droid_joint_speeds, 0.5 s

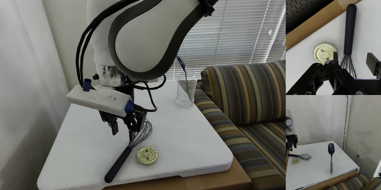R joints 8 47 18 -93 -18 137 101, 622 280 108, -2 1 -100, 93 38 -1, 54. Camera 323 462 433, 66 -57 -50, -67 -75 -3

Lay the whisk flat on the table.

[0.01, 0.00, -0.01, 0.00, 0.01, 0.00, 0.00, 0.39]
